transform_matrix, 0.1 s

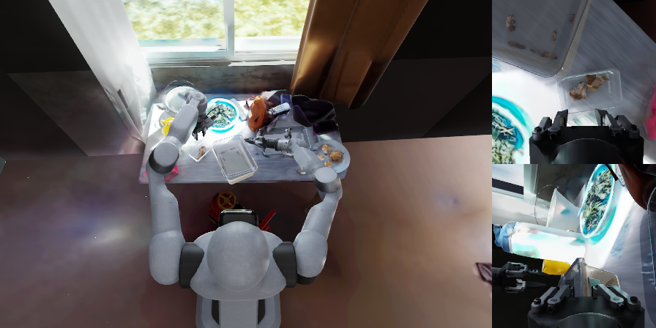R 701 -50 98, 34 90 -27, 12 -33 -94, 21. L 697 202 127, 4 8 -100, -68 73 3, 43. Camera -119 0 1317, 48 -3 -88, -2 -100 2
right matrix: 0.932 0.121 0.341 0.701 -0.287 -0.327 0.900 -0.050 0.220 -0.937 -0.270 0.098; gripper: 0.021
left matrix: -0.733 -0.679 0.040 0.697 -0.674 0.734 0.083 0.202 -0.085 0.034 -0.996 0.127; gripper: 0.043

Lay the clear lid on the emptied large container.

right matrix: 0.927 0.116 0.357 0.693 -0.301 -0.338 0.892 -0.076 0.224 -0.934 -0.278 0.109; gripper: 0.022
left matrix: -0.734 -0.678 0.040 0.697 -0.674 0.734 0.083 0.202 -0.086 0.034 -0.996 0.127
